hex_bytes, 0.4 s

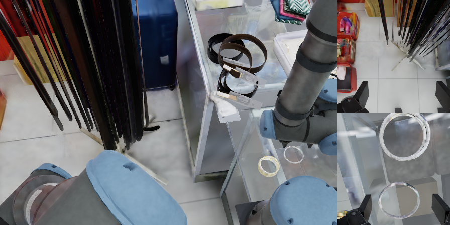R 435 994 522, 0 100 0, 100 0 -1, 80. L -463 424 462, -6 88 47, 99 -2 15, 88. Camera 1032, 0 83 55, 100 0 0

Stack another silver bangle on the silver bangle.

B6B8388807FF807800158800800800800800800001
